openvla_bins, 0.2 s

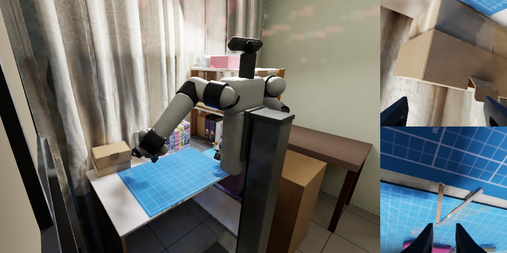R 231 215 1258, 14 82 55, -84 -20 51, 18. L -321 149 1105, -70 38 61, -39 50 -77, 61. Camera 679, 0 -94 -34

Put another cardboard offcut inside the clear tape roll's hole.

132 139 138 129 140 131 53 128 128 128 128 128 128 172
